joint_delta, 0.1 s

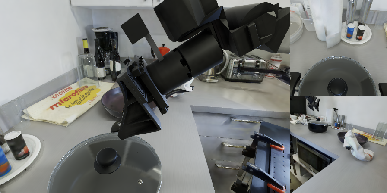R joints 39 122 128 -39 0 0, 447 364 241, 65 52 -55, 63 -78 0, 69. Camera 275 534 419, 54 -71 -45, -79 -61 2

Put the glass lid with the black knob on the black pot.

done
